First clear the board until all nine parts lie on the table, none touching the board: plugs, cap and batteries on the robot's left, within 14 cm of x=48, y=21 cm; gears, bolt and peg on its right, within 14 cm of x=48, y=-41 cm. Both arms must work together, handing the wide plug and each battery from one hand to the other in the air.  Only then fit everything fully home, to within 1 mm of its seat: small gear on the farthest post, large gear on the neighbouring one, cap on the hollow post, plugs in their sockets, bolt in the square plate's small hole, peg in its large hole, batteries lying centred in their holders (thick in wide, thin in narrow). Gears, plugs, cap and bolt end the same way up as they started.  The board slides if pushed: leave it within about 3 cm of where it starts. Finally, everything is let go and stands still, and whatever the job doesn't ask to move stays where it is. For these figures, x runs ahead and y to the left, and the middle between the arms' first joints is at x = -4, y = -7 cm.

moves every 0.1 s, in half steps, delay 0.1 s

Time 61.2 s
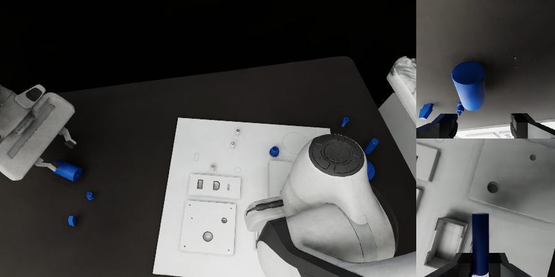C558 R539676312501600506597498524014e568553223 L422678349564571471541499591049e422586263

R329508582488428497490 L633448481
R330510586488428497490 L631450481
R330510588489428496490 L625452480
R330510588489428496490 L613456479502494498500
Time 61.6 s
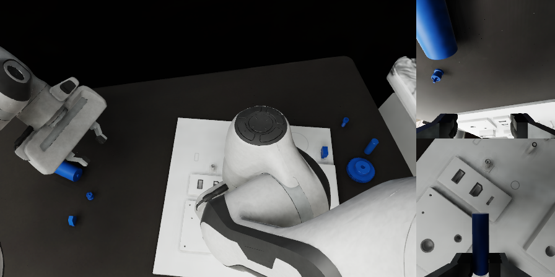C558 R514673322499600505582497557014e562554237 L441673348563571469544501590049e429580261

R332510589491430496490 L604458481502494498500
R348512582491436496490 L588462482502494498500
R363512577491442494490 L575466483502494498500
R393514563491454494490 L559470484501494496500
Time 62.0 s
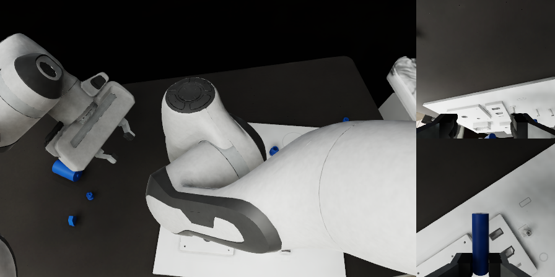C558 R491672333499600505559497581014e554559252 L456669348563571469544501590049e434576258

R413514551493464494490 L546474485501492496500
R445514535493476496490 L529480488501492496500
R469514520493486496490 L517482487503492497500
R487512512493492496490 L511484488503494497500
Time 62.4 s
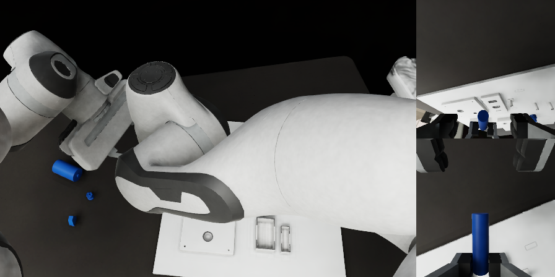C558 R479672339498600503545498589014e549563260 L462667347563571468544501590049e436575257

R494510507495494495490 L508484490503494497500
R495508503495494495490 L508484490503494497500
R495508503495494495490 L508484490503494497500
R495506503497496497490 L506486489
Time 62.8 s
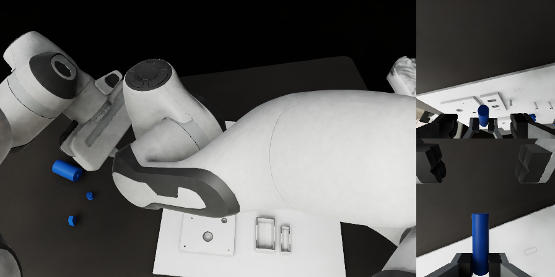C558 R478673340499600502543498590014e548564262 L463667347563571469543501590049e437574256

R497506503 L504490491
R500504502 L499496494
L498500498
L498504502
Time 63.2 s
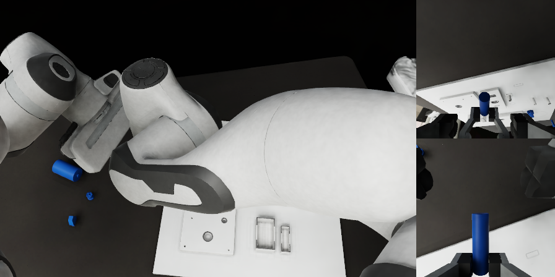C558 R477674340500600501542499591014e547565263 L464665345565571471541500591049e437572254

L499504504
L499504504
L501502504
L499502504
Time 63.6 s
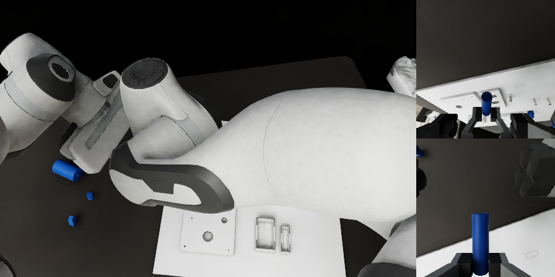C558 R477674341500600501542499591014e547565263 L464665345564571471541500591049e438572254

L499502504
L499502504
L499502504
L499502504
L499502504
L499502504
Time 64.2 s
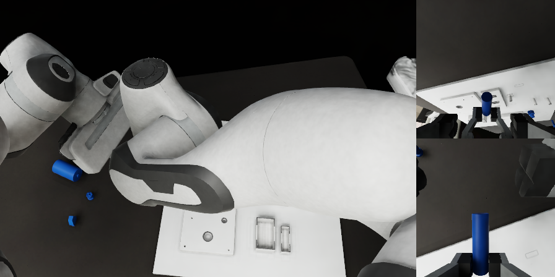C558 R477674341500600501542499591014e547565263 L464665345564571471541499591049e438572254

L501502504
L501502504
L501500504
L499500504
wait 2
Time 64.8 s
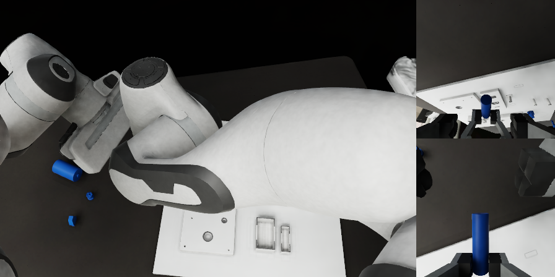C558 R477674341500600501542499591014e547565263 L464665346564571471541499591049e437572255

hold
hold
hold
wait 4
L514512493498500500484
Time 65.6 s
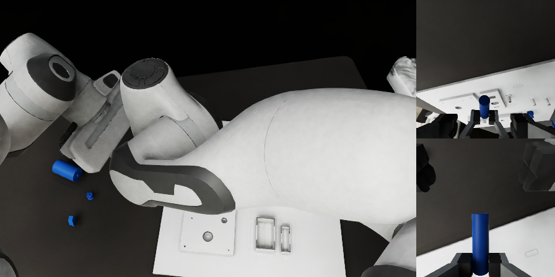C558 R478674340500600501542499591014e547565263 L464665346565571471541499591049e437572255

L527524487498500500484
L534534485498500500494
L539538482500500500508
L532536482
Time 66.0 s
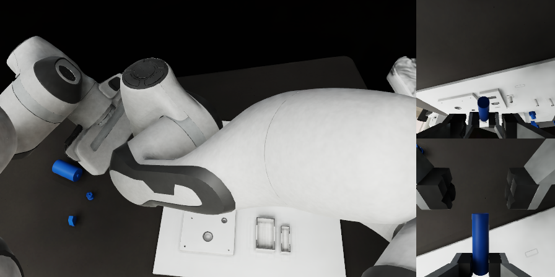C558 R478674340500600501542499591014e547565263 L466668345565570470542500591033e438573256

L526528483
L515518487
L508510490
L504506493
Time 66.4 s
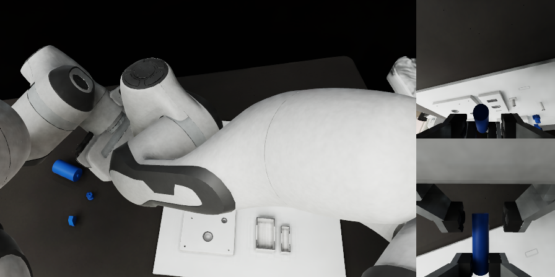C558 R478674340500600501542499591014e547565263 L470671344565570469542501591032e439574256

L504504493
L504504493
L502502492
L502498492
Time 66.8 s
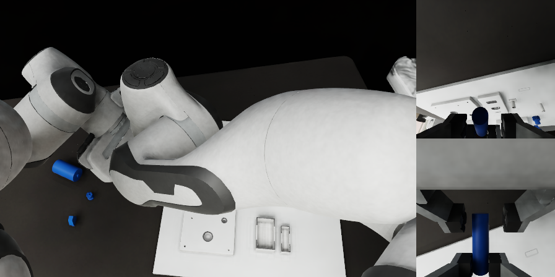C558 R478674340500600501542499591014e547565263 L470672344565570470542500591032e439573256

L499496494
L497492495
L497492497
L497494497
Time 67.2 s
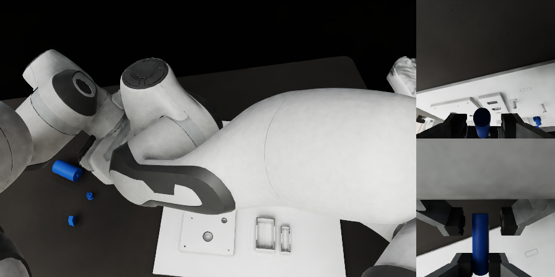C558 R478674340500600501542499591014e547565263 L471672343564571471542500591032e439573256

hold
hold
hold
hold
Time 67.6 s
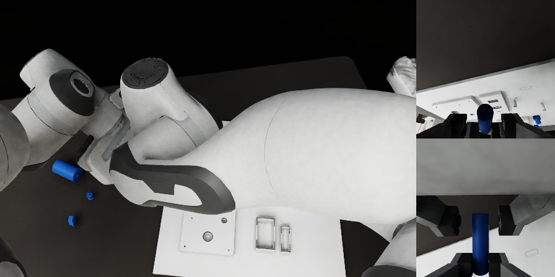C558 R478674340500600501542499591014e547565263 L470672343565571471541499591032e439572255

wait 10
L500502502500500498469
L500502502500500498469
L500502502500500500484
L500502500498500500487
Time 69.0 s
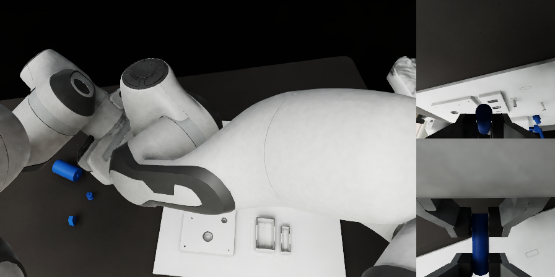C558 R478674340500600501542499591014e547565263 L470672343565571471541499591014e439572255

L500502502498500500487
L500502502498500500487
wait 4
R500500502500500500516
R500500502500500500516
R500500502500500500515
hold
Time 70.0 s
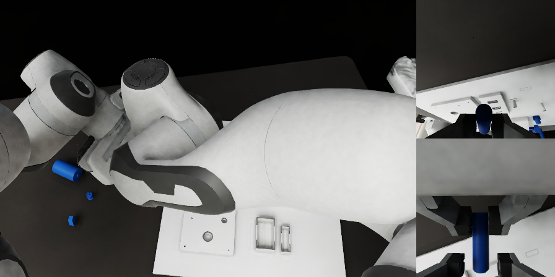C558 R478674340500600501542499591030e547565263 L470672343565570471541499591014e439573255

L502494498
L503492497
L503492497
L503494497
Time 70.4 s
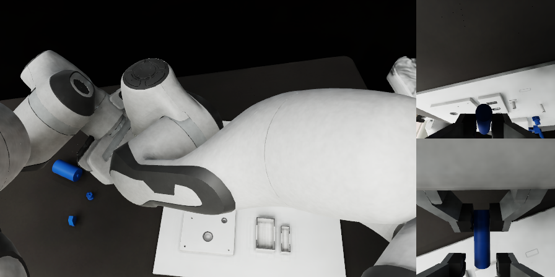C558 R478674340500600501542499591027e547565263 L470673343565570471541499591014e439573256

L501496496
L501496496
R500474502 L479496504
R502450500 L455498511
R546456506500518502500 L416500501
R591470505500534502500 L382506489
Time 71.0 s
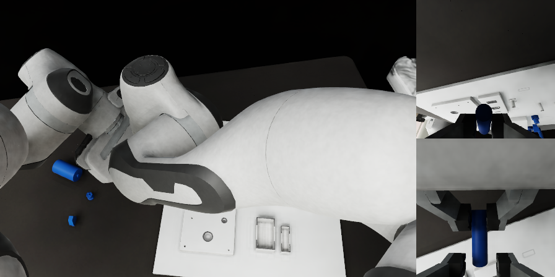C558 R477671342499600502543498590027e548564262 L468672344566570471541499591014e438573256

R642492506499552504500 L350514474
R673508502501562504500 L332518464
R684514500505568507500 L326520461
R685516495507572506500 L329520459
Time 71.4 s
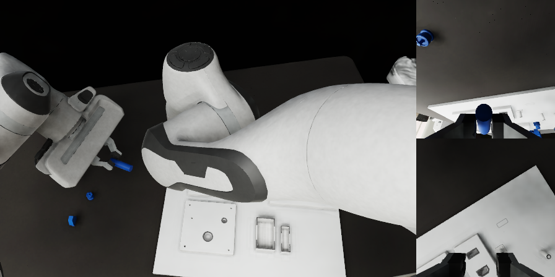C558 R496670346497600503563499578027e554561258 L447672341566570472539500592014e433573255

R682514492509572506500 L340520464503506503490
R678512491509572506500 L350522466503506503490
R675512492509572506500 L367532472502506502490
R673512494509572506500 L380542477502506500490
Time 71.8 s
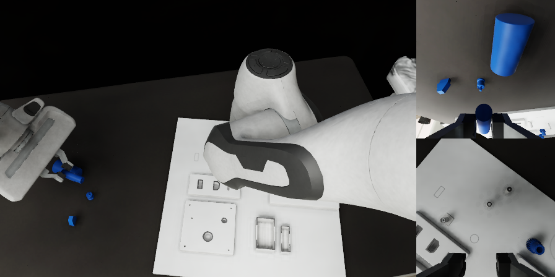C558 R524673350497600508586499550027e561558254 L423673335566571473538500593014e426574253

R671512496509572506500 L407560484500508500490
R666514497509570504500 L431574489500508500490
R646512496509564504500 L458580495500508500490
R628512497510556502500 L475578501500508500490
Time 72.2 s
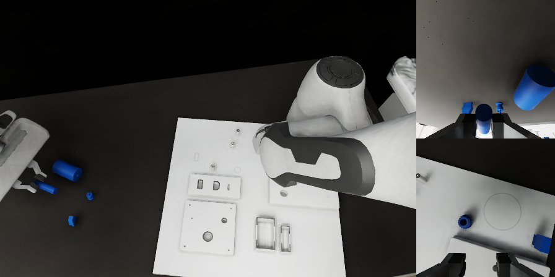C558 R551675352499599514599499516027e566557252 L410680331566570473538500593014e421578255

R595508494508544502500 L485568505502508502490
R571508493506534501500 L486556507503508505490
R539506492502520498500 L486540507505506505490
R516504491500512498500 L486528507505506505490
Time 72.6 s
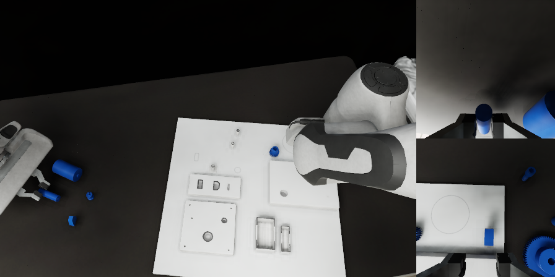C558 R567677353501598517600500494027e569557252 L410687331567568471538501592014e418582258

R502504490 L486520507505506505490
R498504491 L487518505505506505490
R498504491 L487518505505506505490
R498504491 L489518504505506505490
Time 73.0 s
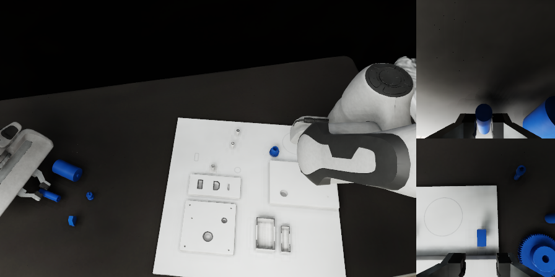C558 R568677353501598518600500490027e569557252 L409688331567569472539501592014e418583259

R498502491 L491516504505504505490
R497502493 L493512503
R497500495 L498506502
R497498497
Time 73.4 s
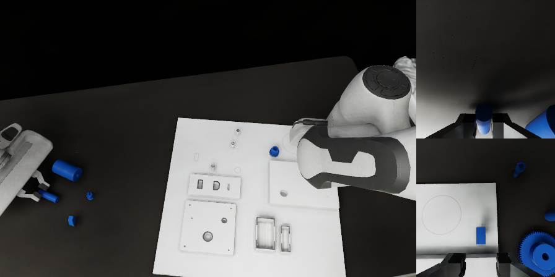C558 R569677352502598517599499490027e569557252 L408690331565570472540499591014e418583259

R498496498
R498496500
R498496500
hold
hold
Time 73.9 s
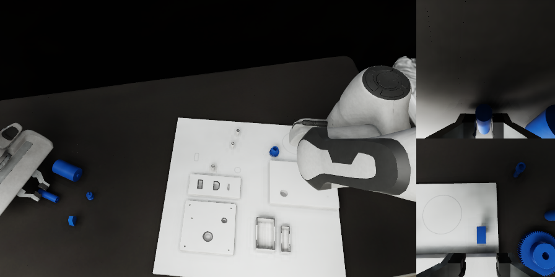C558 R568677352502598518599499490027e569557252 L408690332565571472541499591014e418583259

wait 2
R501528504
R500554508
R501568513500498500500
R501574516
R502558519
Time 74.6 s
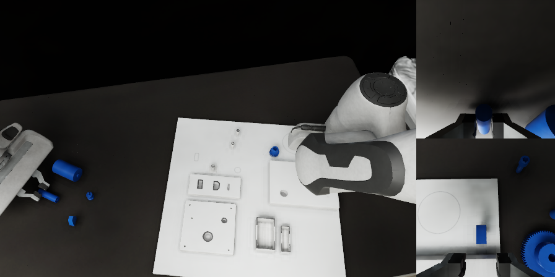C558 R568681351502598518600499490027e569558254 L408690332565571472541499591014e418583259

R500538518
R500520518
R500510518
R500508518
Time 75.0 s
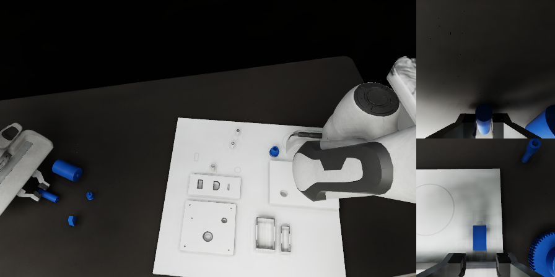C558 R568686351503598518600499490027e568559259 L408690332565571472541499591014e418583259

R500508518
R501510516
R501510513
R500508508
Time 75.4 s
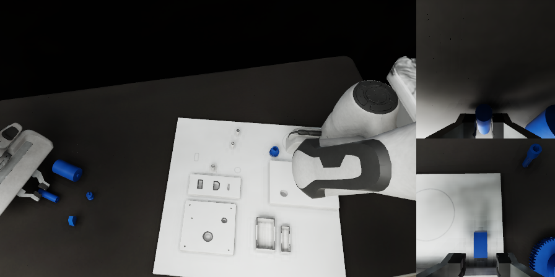C558 R568686353503598518600499490027e568560260 L408690332565571472541499591014e418583259

R501504504
hold
hold
R503496497
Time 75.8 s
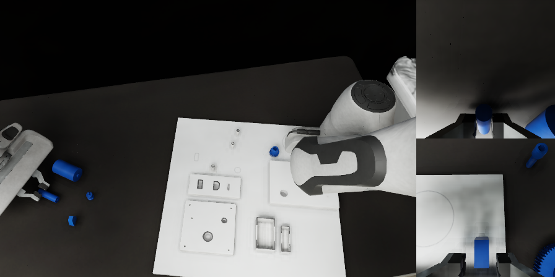C558 R568688354502598517600499491027e568561261 L408690332565571472541499591014e418583259

R503498497
R501498496
R501498496
R499498496
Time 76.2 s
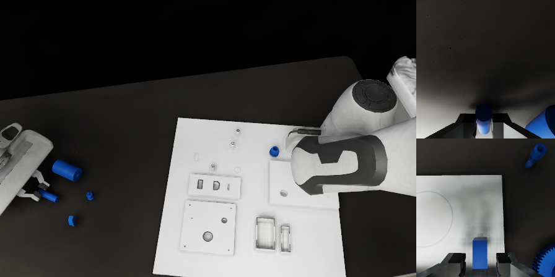C558 R568688354502598518600499491027e568561261 L408690332565571472541499591014e418583259

R499498496
R499498496
R501498496
R501498496
R501498496
R501498496
R501498496
R501498496
R500498498
R500498498
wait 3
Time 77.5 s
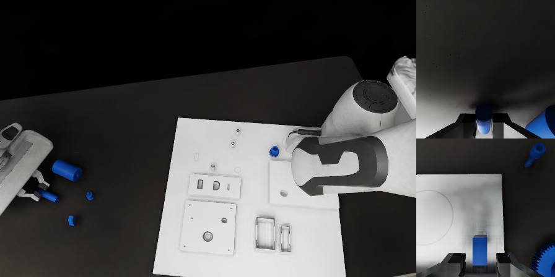C558 R568687354502598518600499491027e568560261 L408690332565571472541499591014e418583259

hold
R500500500500500500472 L500500498500500500519
R500500500500500500472 L500498498500500500519
R500500500500500500486 L500498498500500500519
R500500500500500500489 L501496496
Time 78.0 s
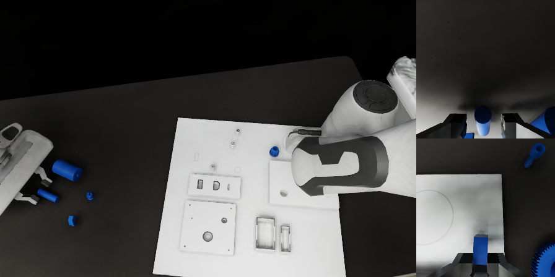C558 R568687354502598518600499491011e568560261 L408691332564571472541499591033e418583259

R498476500500496500489 L501474496
R496454501500492500489 L501452496
R456436495500476500490 L515426499
R419426485498462500490 L531406500
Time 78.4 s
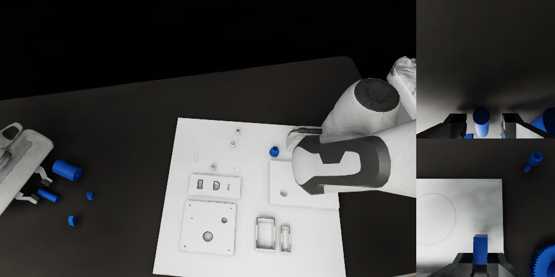C558 R568685354502598519600499494011e568560259 L408690332564572473541499591032e419583259

R370438474496448501490 L566400506
R340456466494440499490 L596404510494498499500
R322474462494436499490 L624420514493496496500
R318486463494434499490 L641434512493496494500
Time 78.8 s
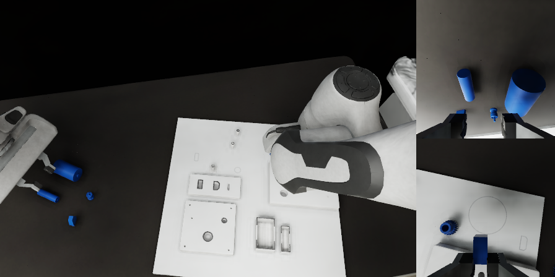C558 R550676353497598520598499519011e566557252 L414679336562573472543498590032e423579257

R321490466494432499490 L645444510493494494500
R324490471493432496490 L643450512493492494500
R325488479495432497490 L638452515495490495500
R319490484495432497490 L636454515497490495500
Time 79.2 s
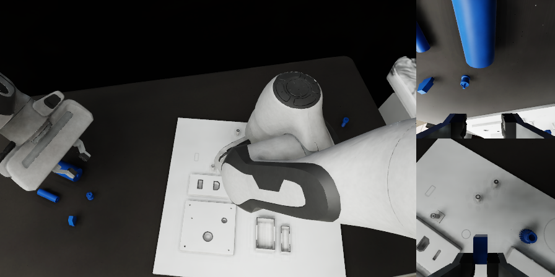C558 R522674346491598518586499552011e561557250 L435673340562572469545499589032e429576256

R319496488495432497490 L626454515497490497500
R318502490493434496490 L616456511497488497500
R334504493493440496490 L600460509497488497500
R351506499493446496490 L587462506497488495500
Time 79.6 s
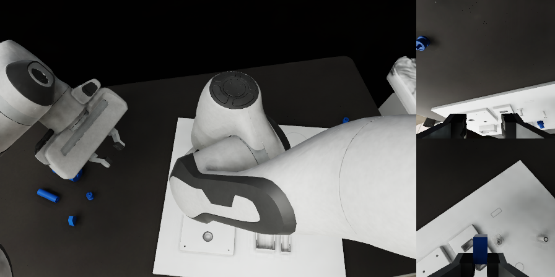C558 R496671341486598515563498577011e556558252 L453670344562572469545499589032e435574256

R382508506493456494490 L567466500497490495500
R408510509495466495490 L555470500497490495500
R444512513495478495490 L536474495495490497500
R468512514495488493490 L524476493495490497500
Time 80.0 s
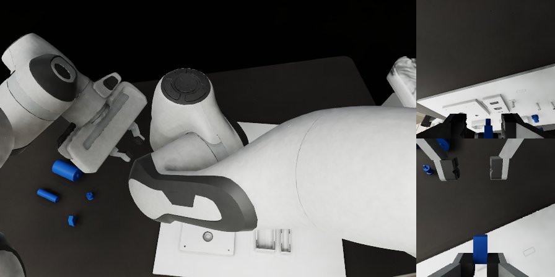C558 R479670339482598510545499589011e552561256 L462668346562572470545499589032e438574256

R485512513495494493490 L514478493495490495500
R491510512497496493490 L512478492497490495500
R494508511497496493490 L510478492497490495500
R494508511497496493490 L510478492497490495500
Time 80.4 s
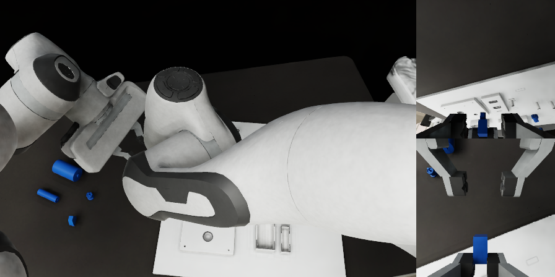C558 R477670340482598509543499590011e551562258 L464667346562572470545499589032e438573256

R494508511497498495490 L508480491497492497500
R494506509 L506486489497494497500
R497504505 L502492490
L499498494
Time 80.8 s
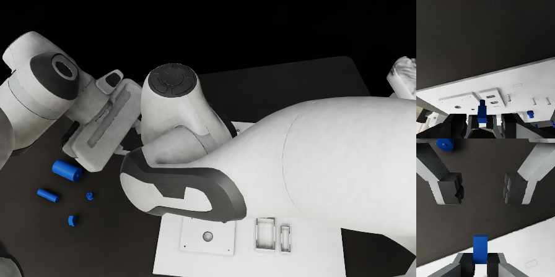C558 R476671341484598508541499591011e550563260 L465665346564571471541500591032e438572255

hold
hold
R503498497
R503498497 L502502502
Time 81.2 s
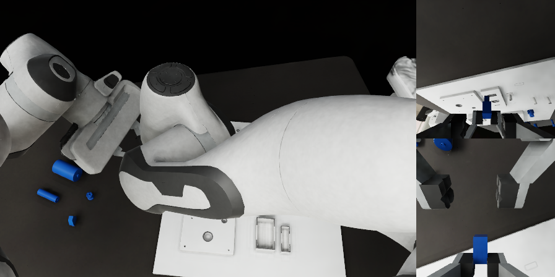C558 R476672342485599508541499591011e550563260 L464665345565570471541500591032e438572254

R501498496 L501502504
R503498497 L501502504
R503498497
R503498497 L499502504
R503498497 L499502504
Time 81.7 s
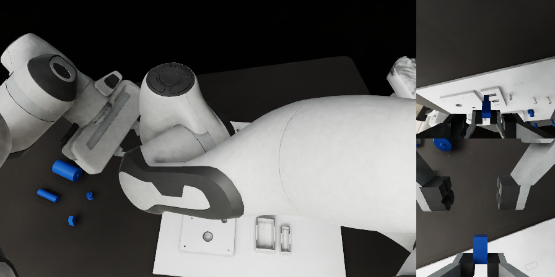C558 R476672341485599508542500591011e550563260 L465665345565570471541500591032e438572254

R503498497 L499502504
R503498497 L499502504
R503498497 L499502504
R503498497 L499502504
R503498497 L499502504
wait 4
